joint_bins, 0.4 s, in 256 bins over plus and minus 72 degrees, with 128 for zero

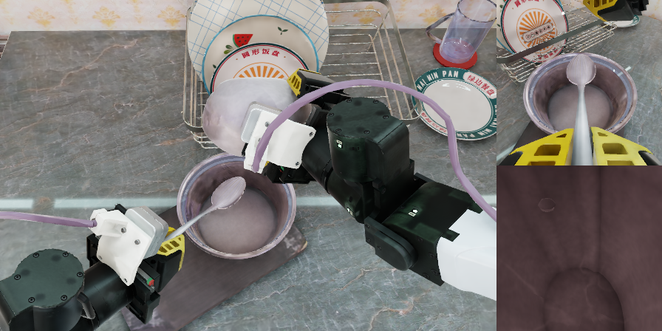R joints 40 80 51 11 12 -53, 359 -39 237, 84 45 -31, 49 -35 80, 79. L joints -46 39 20 -2 -8 -3, 208 102 179, 72 -60 -37, -64 -77 1, 9. Camera -9 5 707, 52 0 -85, 0 -100 0

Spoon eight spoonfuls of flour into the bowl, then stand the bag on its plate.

127 128 128 128 126 84 106 128 128 128 128 128 128 0
